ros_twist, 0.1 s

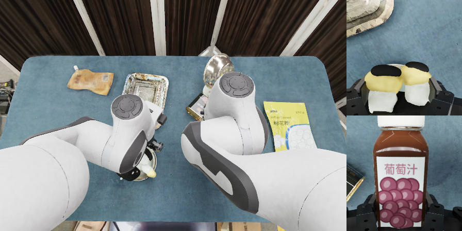R 455 -134 146, 0 0 -100, -100 2 0, 45. L 421 85 90, 0 -3 -100, -47 -88 2, 62. Camera 228 -14 854, 37 1 -93, 5 -100 1

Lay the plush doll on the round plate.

right_twist: {linear: {x: 0.000, y: 0.000, z: 0.000}, angular: {x: 0.00, y: 0.00, z: 0.00}}
right_gripper: {position: 0.006}
left_twist: {linear: {x: 0.000, y: 0.000, z: 0.000}, angular: {x: 0.00, y: 0.00, z: 0.00}}
left_gripper: {position: 0.023}
